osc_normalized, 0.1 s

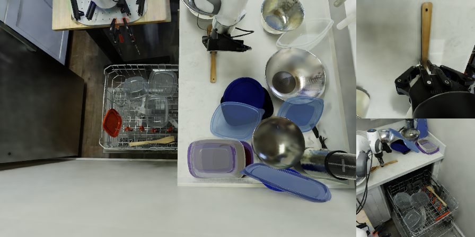R 433 536 18, 1 0 -100, -11 -99 0, 20. Camera 859 327 752, -15 2 -99, 9 100 0

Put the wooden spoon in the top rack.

[0.000, 0.000, 0.000, 0.002, 0.007, -0.003, 1.00]
